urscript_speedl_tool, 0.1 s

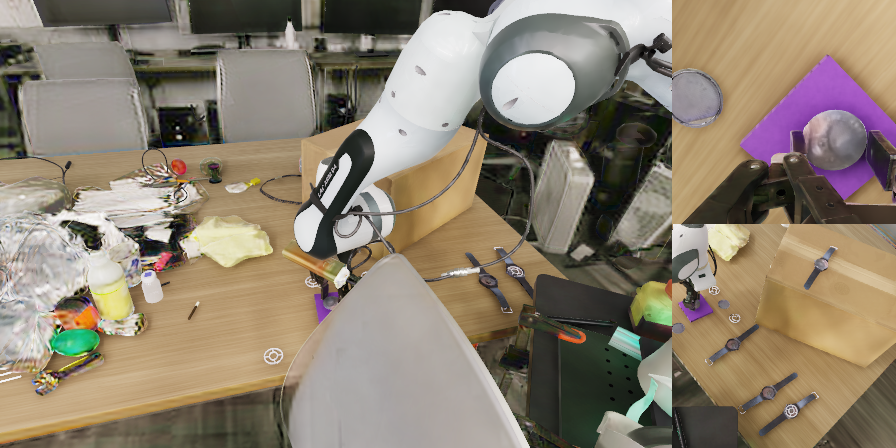R 13 670 698, -2 100 1, -81 -2 59, 41. Camera 700, 2 55 83, 100 -3 0

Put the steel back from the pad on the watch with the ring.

speedl(in_tool([-0.102, -0.075, -0.033, 0.01, -0.01, -0.18]), a=5)
rq_move(252)
